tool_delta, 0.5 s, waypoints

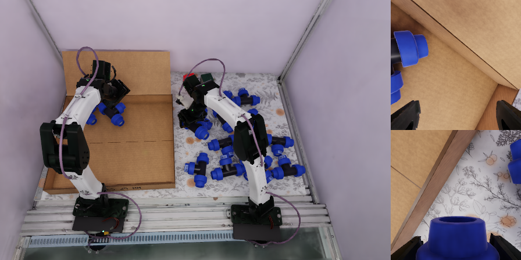R 27 882 538, -30 95 -2, 76 25 60, 55. L -257 820 622, 17 84 51, 68 -47 56, 63. Camera 989, 6 87 50, 100 -7 0

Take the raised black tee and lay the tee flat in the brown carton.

R540496451516533522484 L450560459462492503499
